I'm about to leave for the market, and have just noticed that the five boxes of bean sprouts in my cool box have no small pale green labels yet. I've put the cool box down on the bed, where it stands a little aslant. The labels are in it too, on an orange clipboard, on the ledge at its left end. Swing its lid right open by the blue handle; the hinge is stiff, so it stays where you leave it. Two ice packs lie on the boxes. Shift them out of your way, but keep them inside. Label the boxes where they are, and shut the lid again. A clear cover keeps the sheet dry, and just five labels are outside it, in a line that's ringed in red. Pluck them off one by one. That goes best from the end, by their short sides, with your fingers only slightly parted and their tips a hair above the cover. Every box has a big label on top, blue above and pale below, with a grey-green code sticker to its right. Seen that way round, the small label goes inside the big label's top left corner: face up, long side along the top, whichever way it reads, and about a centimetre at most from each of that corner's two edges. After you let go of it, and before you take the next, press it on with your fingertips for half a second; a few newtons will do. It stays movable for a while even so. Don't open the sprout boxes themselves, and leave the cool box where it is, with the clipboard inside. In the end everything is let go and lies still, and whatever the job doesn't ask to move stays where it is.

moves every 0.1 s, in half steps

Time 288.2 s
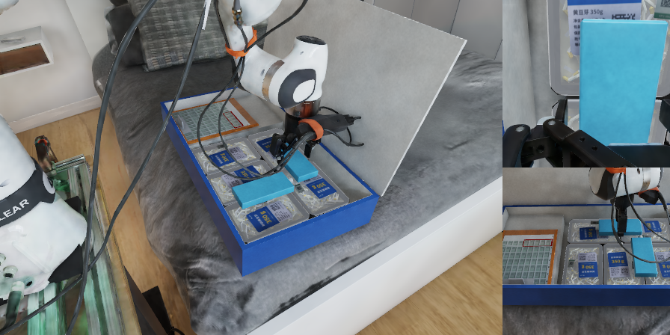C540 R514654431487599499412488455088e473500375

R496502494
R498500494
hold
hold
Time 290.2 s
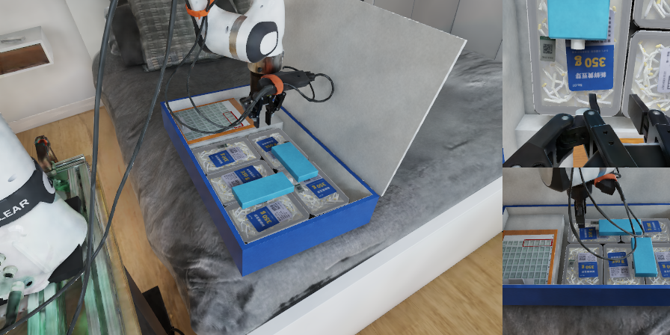C540 R492634459488599500412489453035e460487386

R389490667
R391496669
R400504660
R408510650500504504500
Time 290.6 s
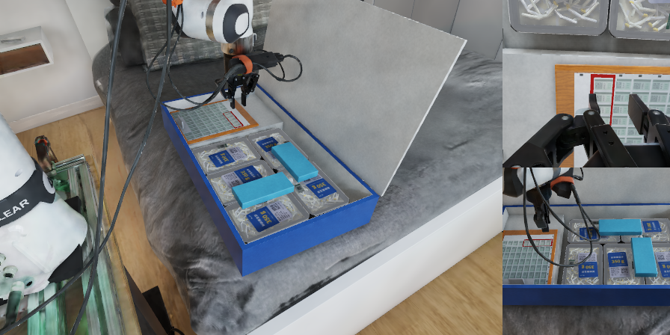C540 R474629481489599499412490453035e451490395

R428520626500504504500
R444526605500504504500
R468538573500504506500
R486544547498504506500
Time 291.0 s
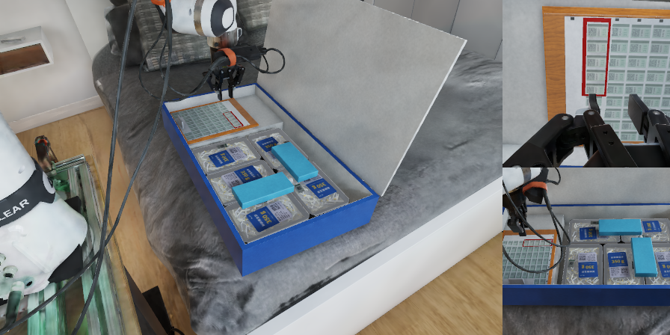C540 R465630494489599499412490453035e445496401

R496540530498504506500
R502532522
R500524520
R497518518
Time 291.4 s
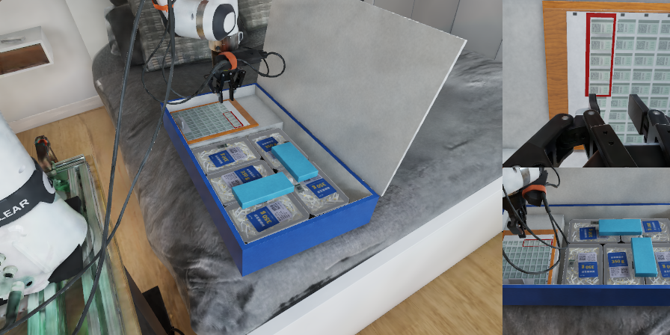C540 R465633495488599499412489454035e445500402

R497514516
R497512518
R502506520
R503498518
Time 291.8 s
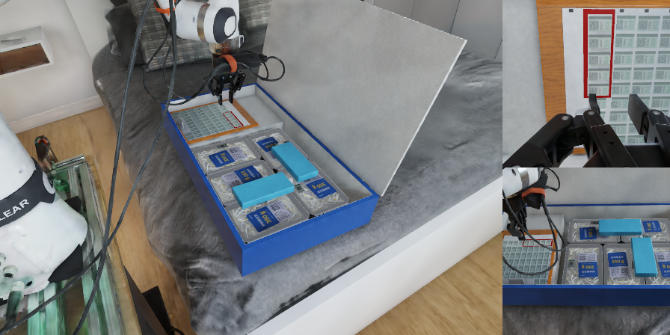C540 R464636496486599498411487455035e445503403

R505494512
R504492506
R502494500
R500496496
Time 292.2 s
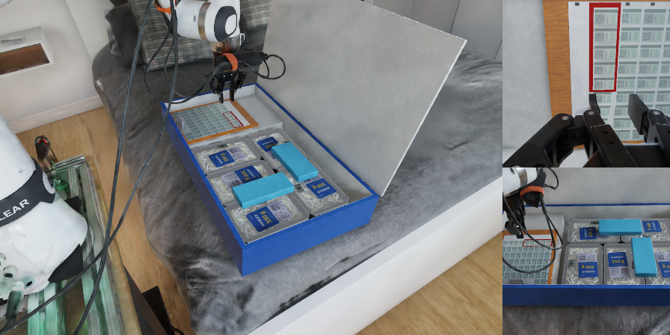C540 R465635497487599499411488456035e445504403

R498498494
R498500494
R498500494
R498500494
